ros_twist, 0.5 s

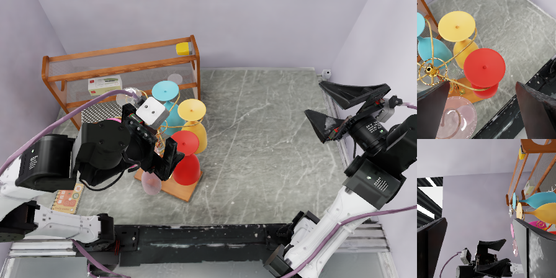R 194 -257 474, 90 44 0, -1 2 -100, 89. L 128 78 406, 67 -63 -39, -68 -73 2, 89. Camera -189 -3 949, 51 -2 -86, -1 -100 2

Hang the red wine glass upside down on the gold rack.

finished: true
